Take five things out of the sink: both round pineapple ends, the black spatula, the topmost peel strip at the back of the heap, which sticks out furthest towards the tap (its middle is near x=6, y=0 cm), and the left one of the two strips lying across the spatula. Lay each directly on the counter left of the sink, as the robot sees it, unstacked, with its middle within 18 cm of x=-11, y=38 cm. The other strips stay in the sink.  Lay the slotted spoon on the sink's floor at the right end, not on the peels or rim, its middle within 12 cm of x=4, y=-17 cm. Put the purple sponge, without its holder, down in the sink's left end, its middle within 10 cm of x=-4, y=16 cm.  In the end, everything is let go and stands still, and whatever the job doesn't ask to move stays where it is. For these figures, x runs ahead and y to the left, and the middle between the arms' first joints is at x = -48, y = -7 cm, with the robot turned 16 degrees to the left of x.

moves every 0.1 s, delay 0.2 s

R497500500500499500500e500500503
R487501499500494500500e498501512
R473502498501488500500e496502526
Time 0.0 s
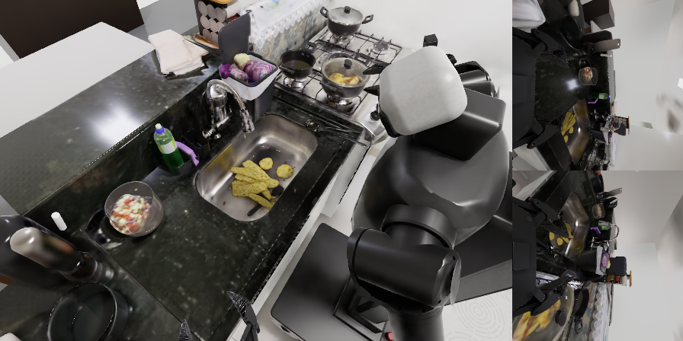C554 R595648454406527519520499598093e664666370 L471650276450527582586500552093e576667240

R460503495502483499500e493502537
R451506492502479498500e490500546
R447510488503475495500e488497553
R448515485503473492500e486492557
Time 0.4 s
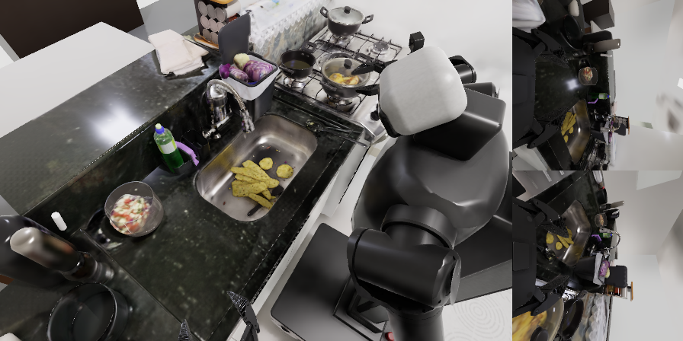C554 R578650452405530495494496600093e662666384 L471650276450527582586500552093e576667240

R452520483504473488500e485487558
R460526483505474485500e484481556
R471530485506475482500e485477553
R483533490507478480500e486474548
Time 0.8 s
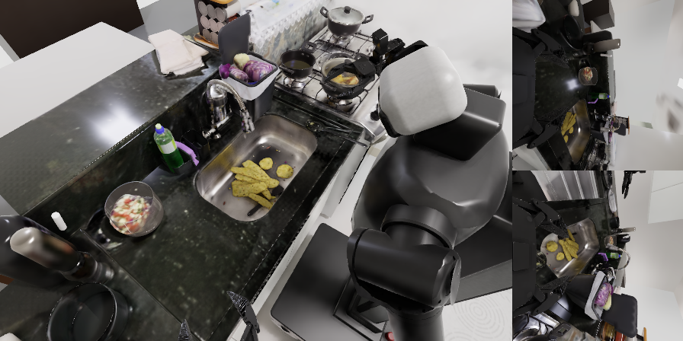C554 R562657447417545468462495592093e658661403 L471650276450527582586500552093e576667240

R494532497507481479500e488472542
R503530502506485480500e490473535
R509525506506489482500e493476526
R510519506505492486500e495482518
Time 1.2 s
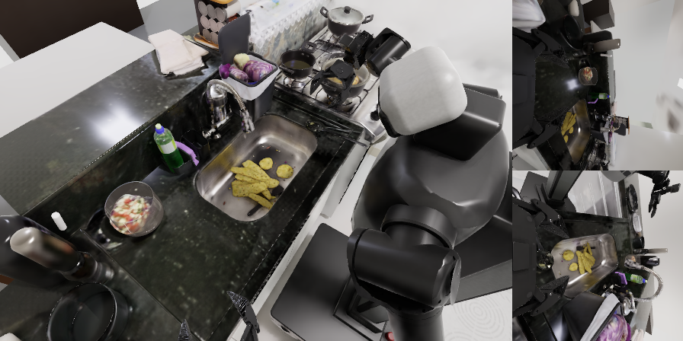C554 R559670446444569454438502578093e654652420 L471650276450527582586500552093e576667240

R507512504503495491500e497489511
R503505502501498496500e499495504
hold
hold
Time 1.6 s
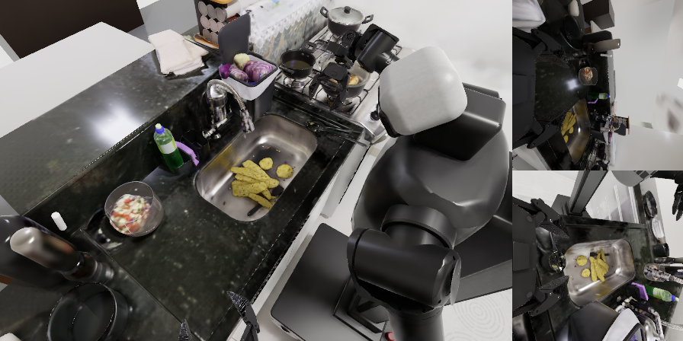C554 R562675448458578453433508574093e653646426 L471650276450527582586500552093e576667240

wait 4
R499501499e500501499
R496504498500499501500e498502500
R492508495499498501500e495503500
R487512492498497501500e492504501
R483515489498495501500e489504502
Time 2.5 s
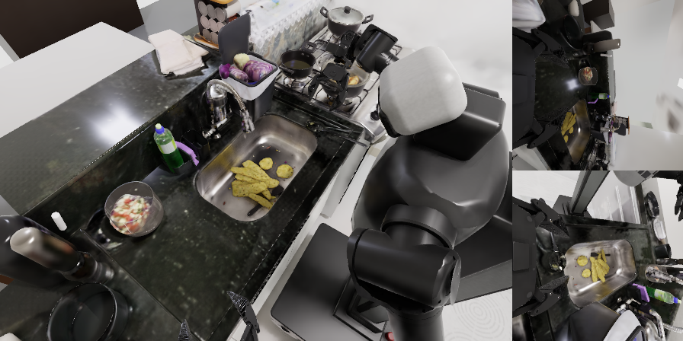C554 R560677447459577452431508572093e651646427 L471650276450527582586500552093e576667240

R479518486499494502500e487505502
R476520483499493502500e485505502
R474523479498492501500e482505503
R472525477498492501500e480505504
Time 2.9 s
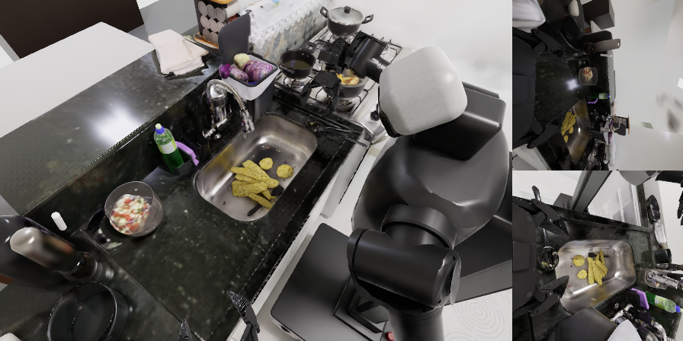C554 R552685442462576448425507566093e646648428 L471650276450527582586500552093e576667240

R471526474499491502500e479504503
R471527471499490502500e478503503
R471529469499490502500e476502504
R473530468500489501500e474501504
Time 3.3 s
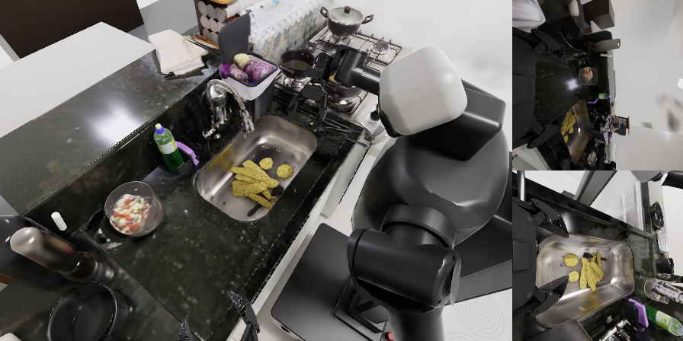C554 R540695432467575443417505555093e637649430 L471650276450527582586500552093e576667240

R476531468501489501500e474500504
R477530468501489501500e473499504
R481531469502489501500e473497504
R485531471503489501500e474495504
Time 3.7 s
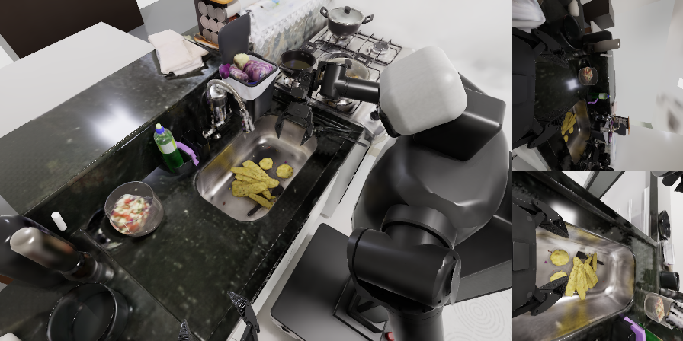C554 R530708420474575440409502542093e628648432 L471650276450527582586500552093e576667240

R490531475503489500500e474494504
R493531479504489499500e474493504
R495530484505490499500e474491504
R499529489505490500500e477490504
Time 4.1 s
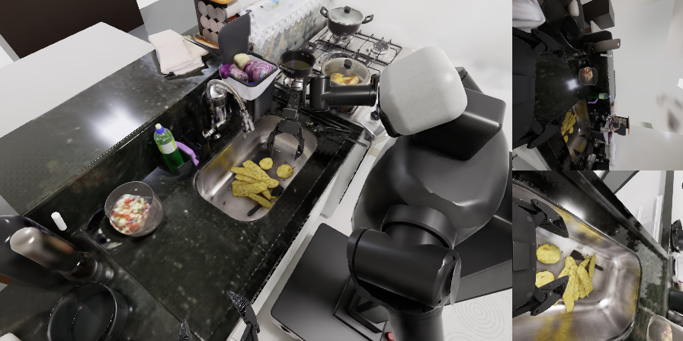C554 R527719412482578440404501529093e620646434 L471650276450527582586500552093e576667240

R502527496505491500500e479489503
R505526501506492499500e480489503
R506523505506492499500e481488503
R507521509506493499500e483488503
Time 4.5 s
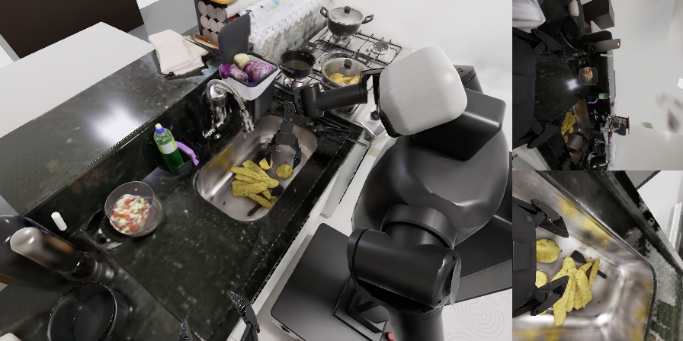C554 R528731410491583445401499515093e611642436 L471650276450527582586500552093e576667240

R507518514507494499500e485488503
R507515516507494499500e487489502
R507512516506495500500e488490502
R506510516505496500500e491490502
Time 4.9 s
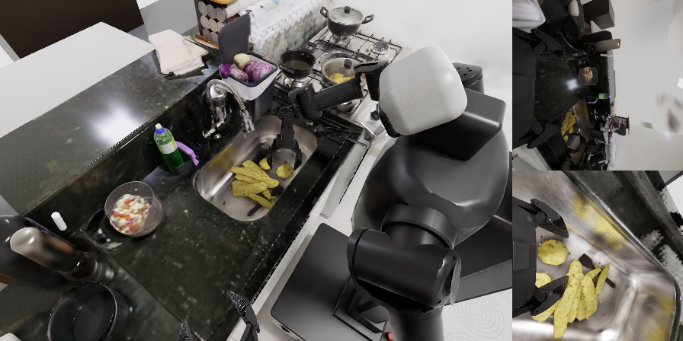C554 R531738416496588452400499507093e605637437 L471650276450527582586500552093e576667240

R506508515504497499500e492492501
R504505513504498499500e493493501
R502503509503498500500e496495501
R500501504e497497500
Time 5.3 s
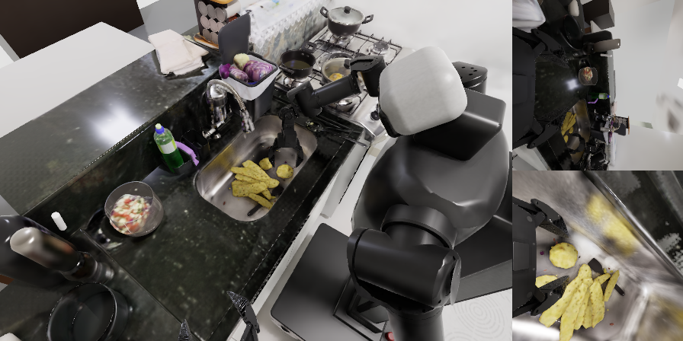C554 R534741422499590457400500503093e603634438 L471650276450527582586500552093e576667240

Re498499500
R499500498
R498500498
R498500498
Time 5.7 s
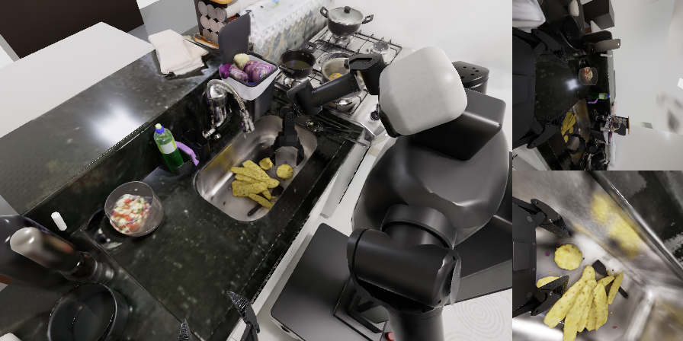C554 R534741423499591458400500502093e602633438 L471650276450527582586500552093e576667240

R498500498
hold
hold
hold
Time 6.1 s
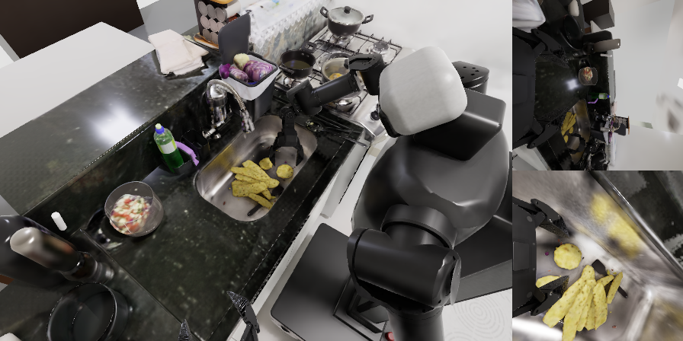C554 R534741423499591458400500502093e601634437 L471650276450527582586500552093e576667240

hold
R500506500
R500512500
R502515499
R503515500
R502514500
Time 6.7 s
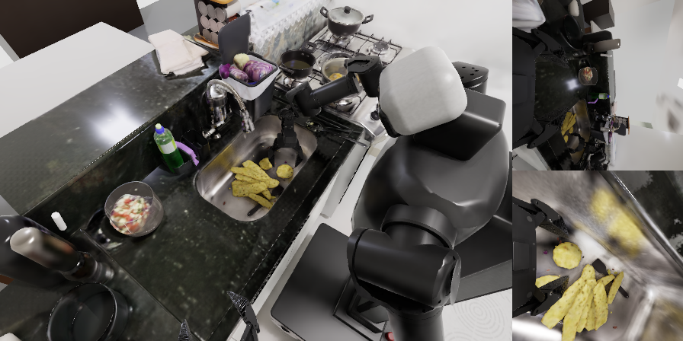C554 R533744422499591458400499502093e600636436 L471650276450527582586500552093e576667240

R502514501
R502512500
R502511501
R502507500500500500460
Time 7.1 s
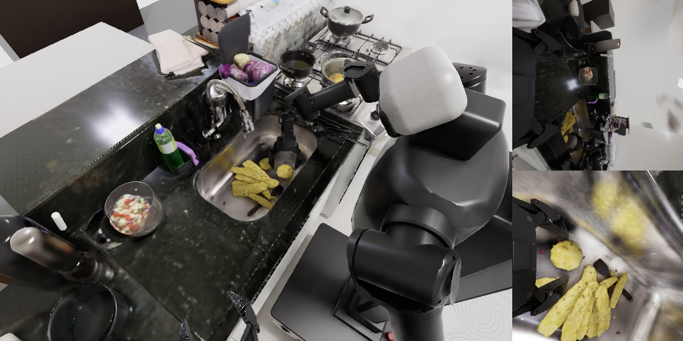C554 R534749423499591458400499502093e597638434 L471650276450527582586500552093e576667240

R502503500500500500460
R502501501500500499460
R502501501500500499473
R502502500500500499474
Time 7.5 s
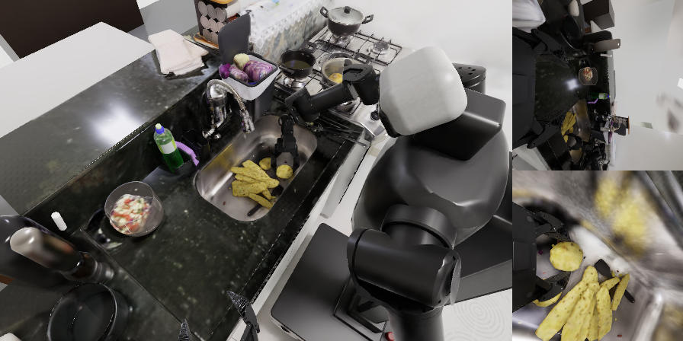C554 R533751423498591458400499502072e597640433 L471650276450527582586500552093e576667240

R502502500501500500474
R502495500
R502489500
R501490501
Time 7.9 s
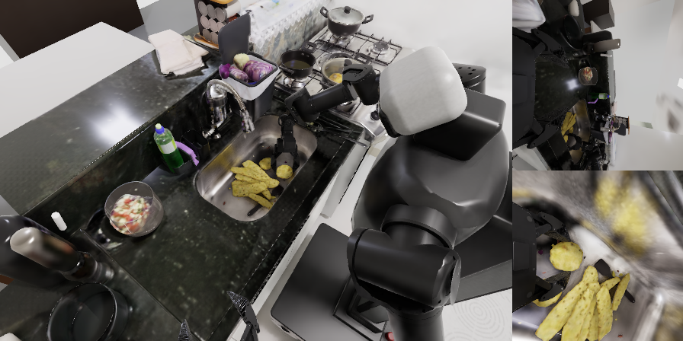C554 R534750422499591458400500502072e597639433 L471650276450527582586500552093e576667240

R499489502
R499486501
R499483502
R499483501
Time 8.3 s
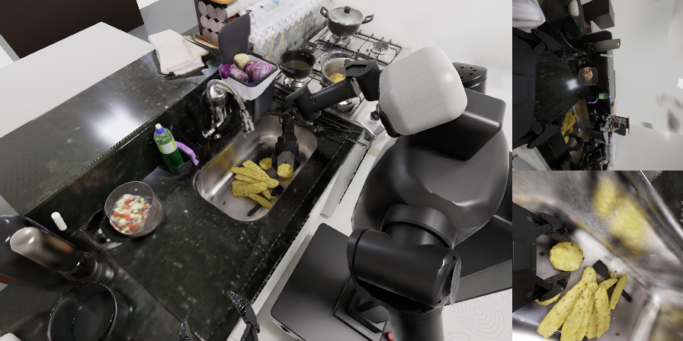C554 R534746422499591458400500502072e600636436 L471650276450527582586500552093e576667240

R499485501
R498490501
R498495501
R498497501
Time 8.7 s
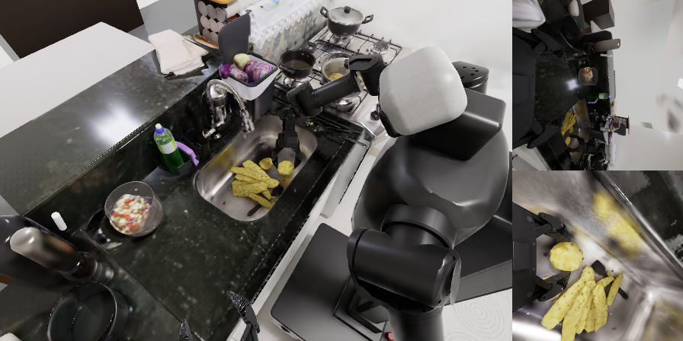C554 R534742422499591458400500502072e602634438 L471650276450527582586500552093e576667240

R498498501
R498498502
R498498502
R499498501
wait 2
